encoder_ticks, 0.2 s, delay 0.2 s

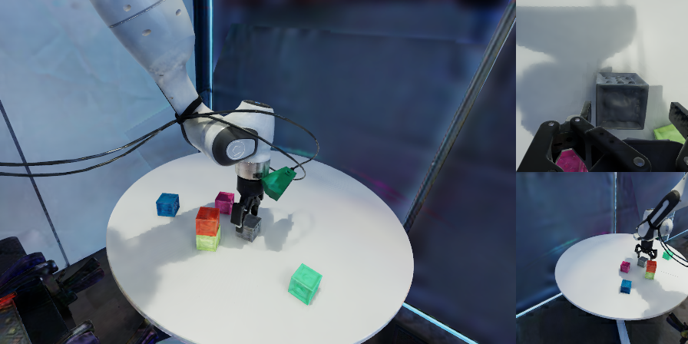R joints -3 43 -7 -106 7 148 -115, 619 -105 50, -1 -1 -100, -98 -20 1, 88. Camera 189 -421 509, 73 50 -47, 60 -79 9
2017,2532,1973,838,2131,3733,743,88

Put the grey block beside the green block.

2004,2573,1983,877,2141,3741,736,88
